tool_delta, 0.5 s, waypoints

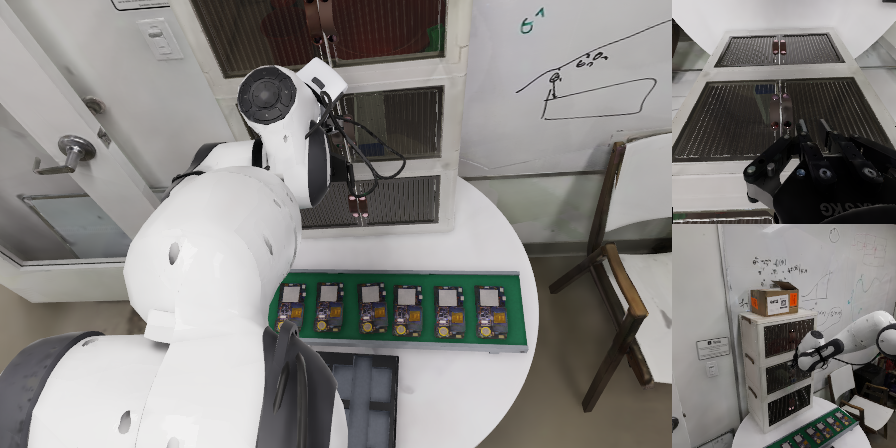R -143 670 628, 1 81 58, -100 -1 4, 22. Camera 1166, -13 84 53, 99 15 0

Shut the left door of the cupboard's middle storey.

R566500449501501498565
